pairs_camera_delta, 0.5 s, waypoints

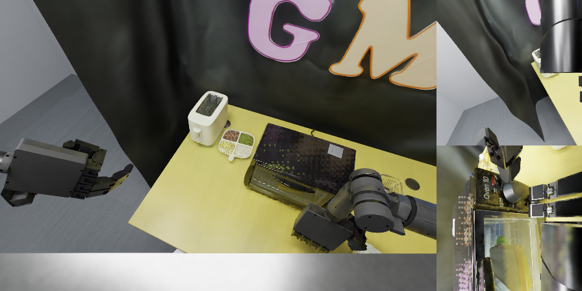R 398 234 709, 59 -40 70, 67 -24 -70, 41, tips -107 -47 145, -118 -88 145, -99 -110 147, -51 -80 41, -34 -101 42. L -400 29 581, -29 -53 80, 96 -21 20, 163, tips -105 6 160, -199 182 118, -177 207 118, -47 84 40, -29 104 40. Base. Camera 850, 0 -59 -81

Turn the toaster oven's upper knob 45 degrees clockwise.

R: position x=+2 y=-3 z=+3 rotation rx=+0.0 ry=-0.1 rz=+0.0 grip=-3 thumb thumb_x=+0 thumb_y=+1 thumb_z=+0 ring ring_x=+0 ring_y=+0 ring_z=+0 little little_x=+0 little_y=+0 little_z=-1 | L: position x=+0 y=+0 z=+0 rotation rx=+0.1 ry=+0.0 rz=+0.0 grip=-1 thumb thumb_x=+0 thumb_y=+0 thumb_z=+0 little little_x=+0 little_y=+0 little_z=-1
